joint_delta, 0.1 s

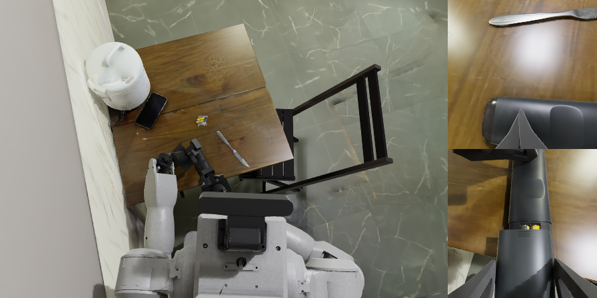R joints -2 -25 60 116 -47 -43 -46, 348 95 45, 57 34 -75, 51 -86 0, 53. L joints -13 5 4 -108 -38 27 68, 466 162 33, 43 -54 -73, -80 -59 -3, 0. Camera 52 37 1393, 31 1 -95, 3 -100 0

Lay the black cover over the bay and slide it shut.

R500500500499503500495489 L491506497516485512499500
